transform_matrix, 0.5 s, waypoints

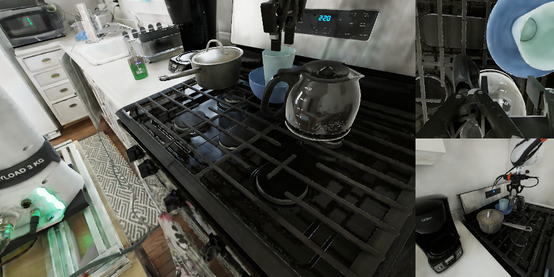R 585 -194 212, 1 -2 -100, 100 7 0, 50. Camera 130 -511 367, 43 66 -62, 78 -62 -13
matrix: -0.068 0.998 0.006 0.585 0.998 0.068 -0.018 -0.194 -0.018 0.005 -1.000 0.212; gripper: 0.050

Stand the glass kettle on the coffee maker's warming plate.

matrix: -0.439 0.860 0.261 0.511 0.738 0.510 -0.441 -0.193 -0.512 -0.001 -0.859 0.218
